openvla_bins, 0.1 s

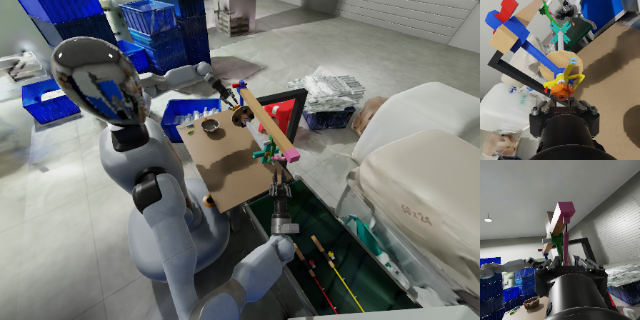R 164 48 796, 2 -95 33, 96 11 25, 28. L -21 -336 1189, 67 74 5, -71 63 32, 28. Camera 1304, 0 -65 -76

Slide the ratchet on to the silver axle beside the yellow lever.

128 128 128 128 128 128 71 128 129 127 128 128 128 0
